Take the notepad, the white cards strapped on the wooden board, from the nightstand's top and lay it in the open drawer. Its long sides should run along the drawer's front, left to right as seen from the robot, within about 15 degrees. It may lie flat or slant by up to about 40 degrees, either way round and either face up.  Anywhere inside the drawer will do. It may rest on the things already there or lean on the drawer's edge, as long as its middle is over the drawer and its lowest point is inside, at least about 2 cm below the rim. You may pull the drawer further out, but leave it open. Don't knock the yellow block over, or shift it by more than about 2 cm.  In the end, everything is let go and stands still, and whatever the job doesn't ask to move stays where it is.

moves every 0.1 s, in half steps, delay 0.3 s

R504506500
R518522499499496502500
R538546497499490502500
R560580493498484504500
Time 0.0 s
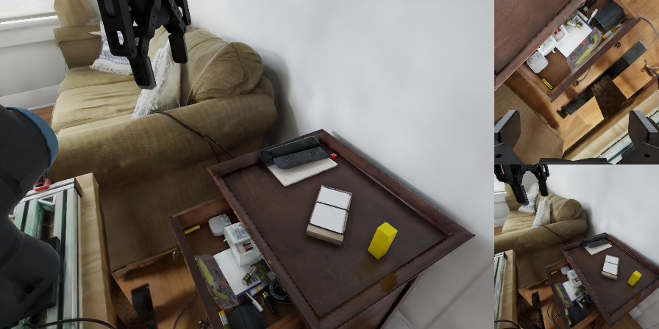C539 R472533342500600500475500403085

R578616490498478506500
R592654487497470507500
R597688483496466509500
R593718481495460511500
R581744478495456511500
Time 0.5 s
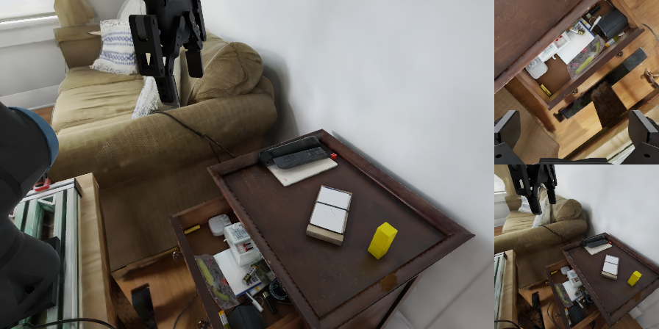C539 R479541341500600500480500402085

R555694482496466509500
R539706480498464510500
R520716478498462510500
R502738475497458512500
R481750474498454514500
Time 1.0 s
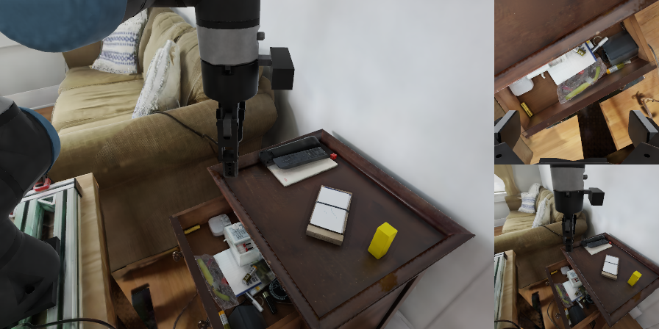C539 R493571339496600497500497400085

R457750473498452514500
R437736475498452514500
R421714477498454514500
R412688477501458513500
R408660480501462513500
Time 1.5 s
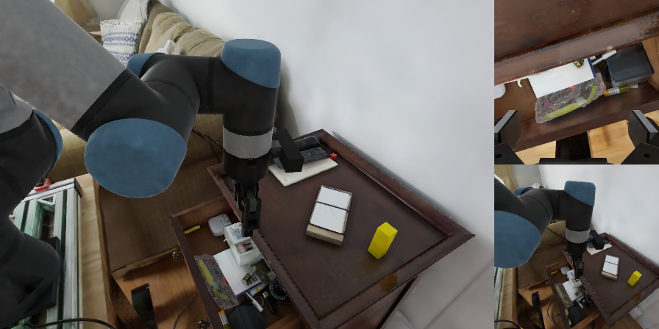C539 R495601336492600495519497402085

R411630484502468512500
R423600487501474509500
R439570491499482506500
R457544493500488504500
R472526495500494504500
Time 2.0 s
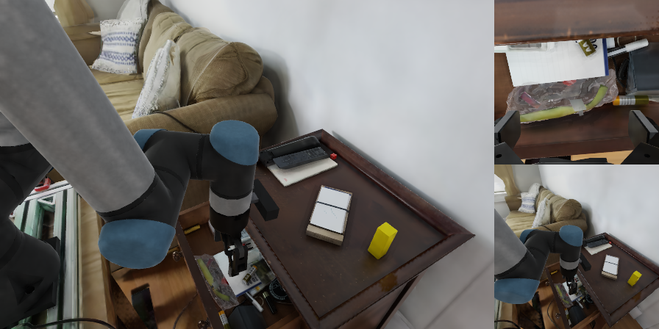C539 R484632333487599492542499409085

R480514496
R486508498
R488506497
R490504498
R492504499
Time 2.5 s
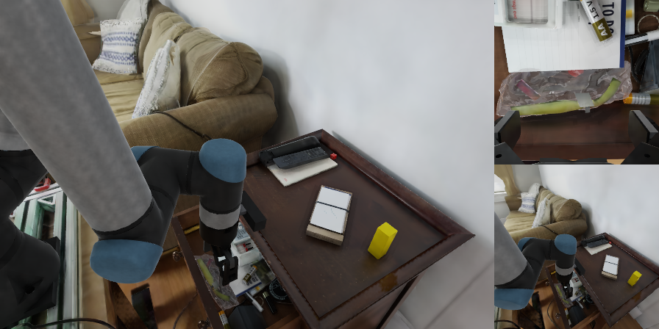C539 R478639332486599492548500412085

R494502499
hold
hold
hold
hold
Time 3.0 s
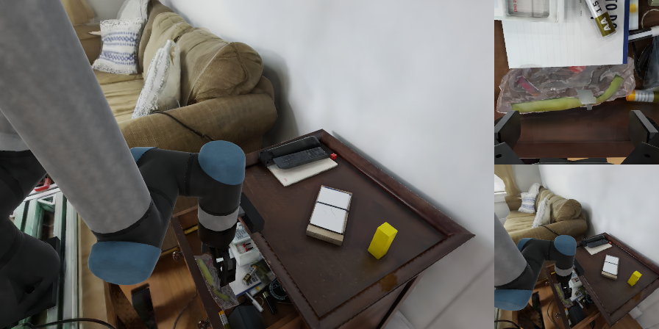C539 R477639332484598492548500412085

hold
R500508500
R498516499
R497528497
R493536495
R486536492
R481534490
R472526484
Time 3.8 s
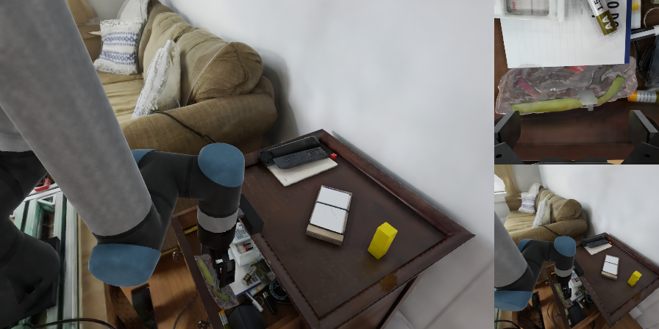C539 R477641332484598492548500412085

R467518481
R463510480
R461506479
R459502478
R457502477
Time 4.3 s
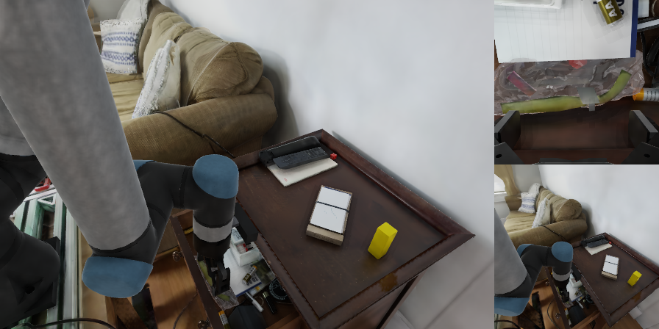C539 R474645330484598492548500412085

R457502477
R456502477
R456500477
R456500477
R456500477
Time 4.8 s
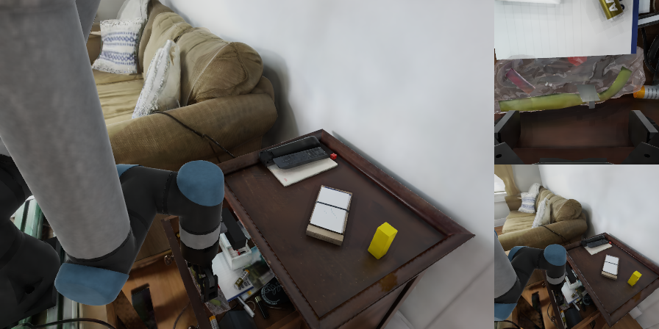C539 R468646327485598492548500412085

R457500477
R457500477
R457500477
R457500477
R456500477
